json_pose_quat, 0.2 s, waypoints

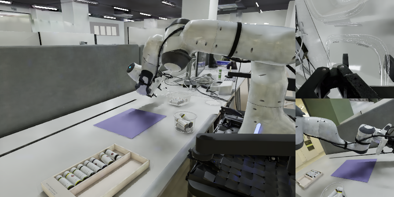R 656 -412 67, -13 -78 -61, 37 53 -76, 56. Camera 20 758 417, 50 -82 -28, -85 -52 0
{"arm": {"position": [0.656, -0.412, 0.067], "rotation": [0.026, 0.197, 0.875, -0.442], "gripper": 0.056}}

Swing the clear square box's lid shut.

{"arm": {"position": [0.662, -0.409, 0.077], "rotation": [0.079, 0.315, 0.855, -0.405]}}
